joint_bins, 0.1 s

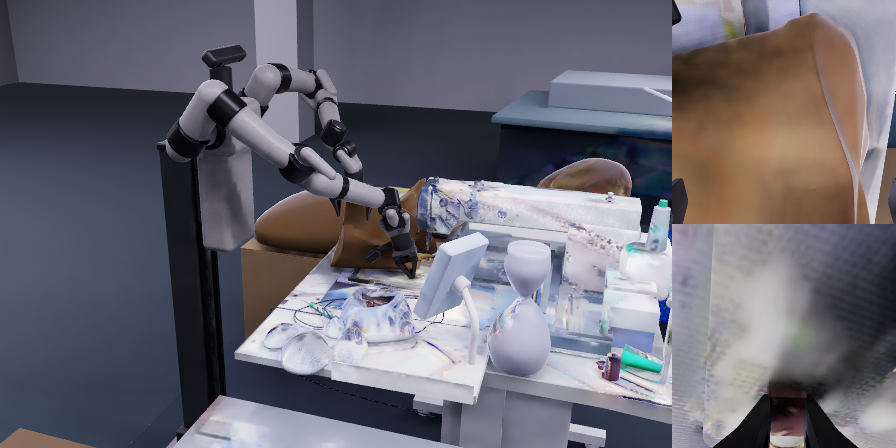R joints -47 -16 -65 -37 -92 -40 -35, 496 127 23, 27 12 -95, -28 96 5, 14. L joints -53 73 -73 -142 -7 57 -59, 305 171 169, 0 -1 -100, -100 3 0, 89. Camera 894 -1665 843, -31 89 -34, 94 33 0

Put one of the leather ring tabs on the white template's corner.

128 128 127 127 129 128 127 0 128 128 128 128 128 128 128 253
